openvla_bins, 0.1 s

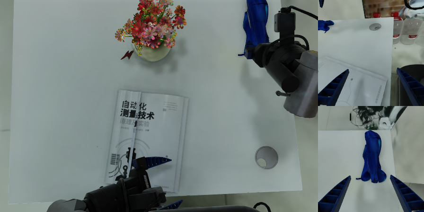R 285 -165 982, -3 -45 89, 100 -5 1, 83. L 31 194 949, 81 -19 56, 27 96 -7, 102. Camera 1043, 0 -19 -98

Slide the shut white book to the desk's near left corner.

128 128 128 128 128 128 210 140 126 129 121 129 140 255
